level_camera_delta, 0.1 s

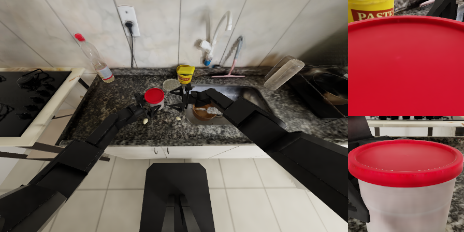R -14 431 361, -100 0 1, 1 0 100, 98. L -111 450 357, 75 10 65, 65 1 -76, 87. Base. Camera 520, 0 87 50, 100 0 0

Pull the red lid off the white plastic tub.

R497501500500500500501 L500511502500500500460 B500500500
